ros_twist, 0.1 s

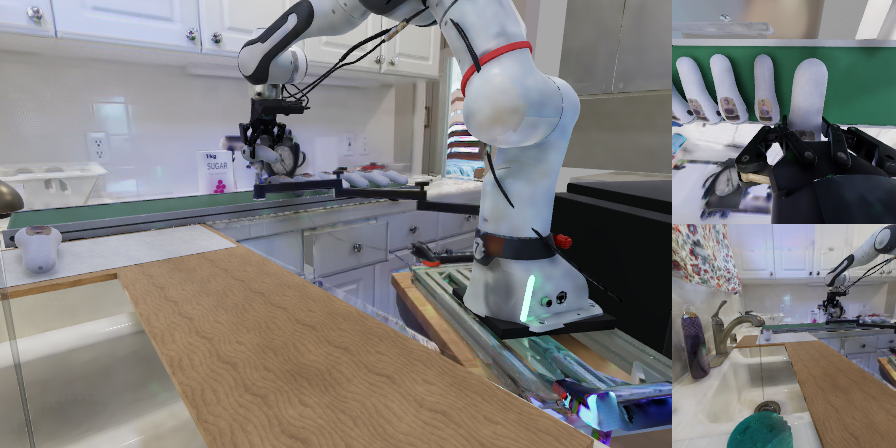R 420 -650 172, 8 -24 -97, 89 45 -3, 58. Camera 400 591 237, -16 -96 -22, -99 17 0

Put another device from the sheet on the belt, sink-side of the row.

twist: {linear: {x: 0.005, y: -0.009, z: -0.110}, angular: {x: -0.01, y: -0.02, z: 0.01}}
gripper: {position: 0.018}
